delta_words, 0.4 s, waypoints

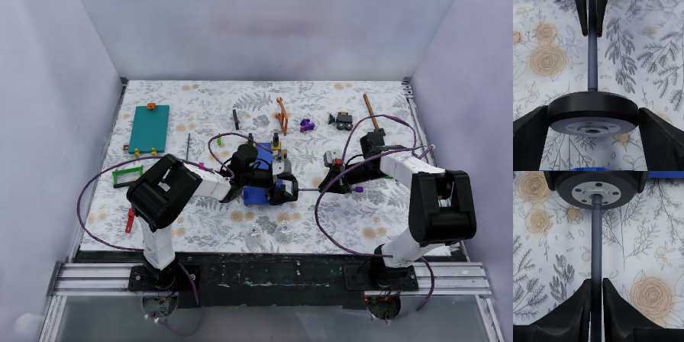R 192 865 445, -87 49 0, -1 -1 100, 8. L 105 863 444, 97 25 -1, -1 1 -100, 63. Camera 937, -1 86 50, 100 1 0

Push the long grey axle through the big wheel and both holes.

R right 4 down 3 tipnear 1 cw 1 tipright 1 close 8 L left 5 down 5 away 2 tipnear 1 ccw 1 tipleft 1 close 40
